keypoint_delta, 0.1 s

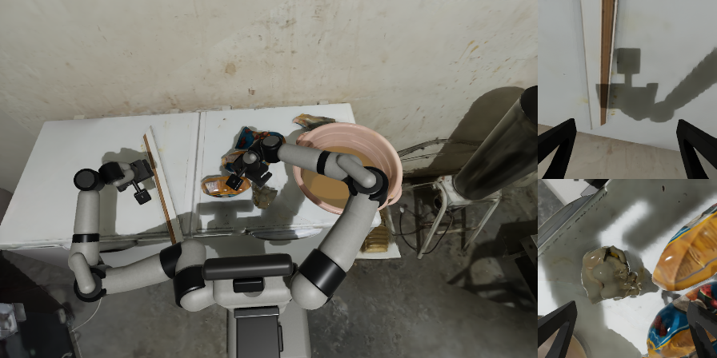R -85 884 482, -9 99 -10, -81 -1 59, 88. L -505 890 500, -22 91 34, -85 0 -53, 80. Camera 1073, -2 88 48, 100 2 0

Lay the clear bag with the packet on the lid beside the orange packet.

R503503500504498492497502498 L500500500496499498503500503
